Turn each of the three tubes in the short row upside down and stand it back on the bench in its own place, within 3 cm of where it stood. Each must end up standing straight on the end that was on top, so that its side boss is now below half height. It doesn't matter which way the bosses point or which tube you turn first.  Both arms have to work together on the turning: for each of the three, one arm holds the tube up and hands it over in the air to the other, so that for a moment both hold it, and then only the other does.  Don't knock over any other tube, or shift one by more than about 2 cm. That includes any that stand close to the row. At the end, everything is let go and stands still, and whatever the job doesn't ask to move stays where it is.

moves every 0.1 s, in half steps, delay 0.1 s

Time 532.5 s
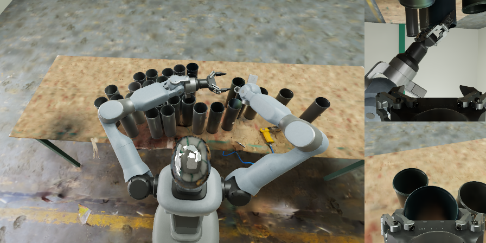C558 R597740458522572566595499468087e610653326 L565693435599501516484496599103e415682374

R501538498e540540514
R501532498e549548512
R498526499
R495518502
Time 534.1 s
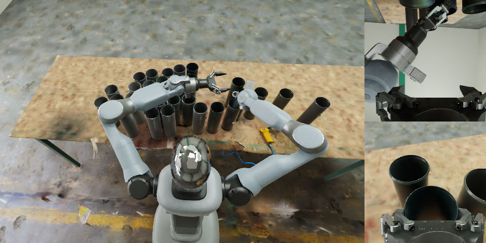C558 R597750458522572566595499469087e622668330 L565693435599501516484496599103e415682374

hold
hold
hold
R500500500500500500516
R500500500500502500516
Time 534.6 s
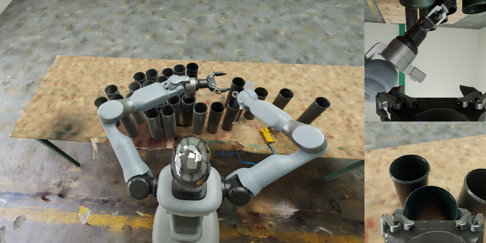C558 R597750458522572566595499469088e622668330 L565693435599501516484496599103e415682374

R500500500500502500514
R502508496497500501505
R502508496
R503506499
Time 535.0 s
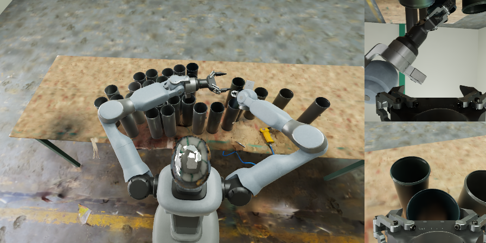C558 R597749458523572566595499469102e622668329 L565693435599501516484496599103e415682374

R500504500
R493482480
R486460460
R480438448
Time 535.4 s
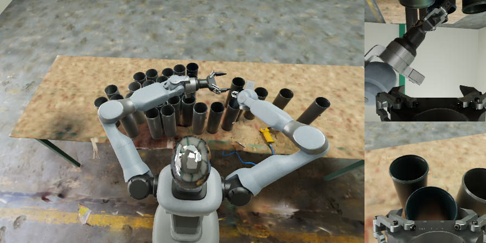C558 R596746454523572565595499468102e623668326 L565693435599501516484496599103e415682374

R476434442e532518450
R475432440e533524453
R473434441
R483456467
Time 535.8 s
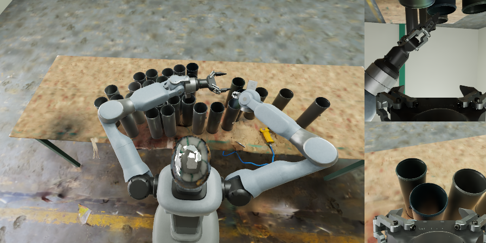C558 R592733442523573565595499468102e627669318 L565693435599501516484496599103e415682374

R492482492
R499502497
hold
hold
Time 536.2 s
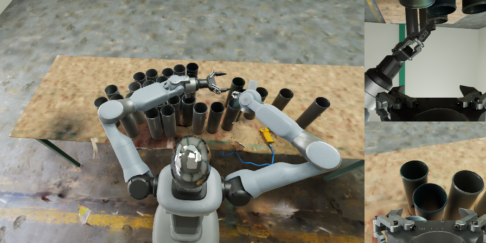C558 R591731441522572566595499469102e628669315 L565693435599501516484496599103e415682374

hold
hold
hold
hold
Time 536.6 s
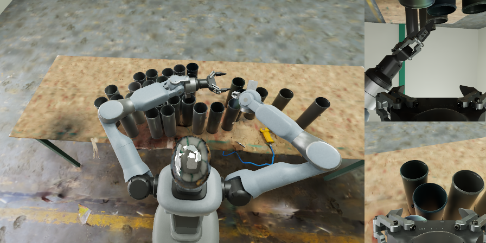C558 R591731441522572566595499469102e628669315 L565693435599501516484496599103e415682374

hold
hold
hold
hold
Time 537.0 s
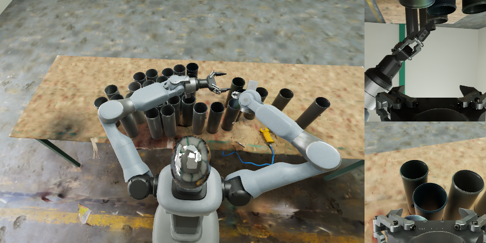C558 R591731441522572566595499469102e628669315 L565693435599501516484496599103e415682374

hold
hold
hold
hold
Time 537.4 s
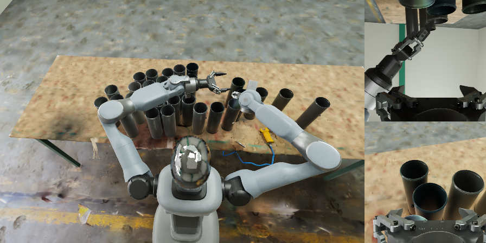C558 R591731441522572566595499469102e628669315 L565693435599501516484496599103e415682374

done
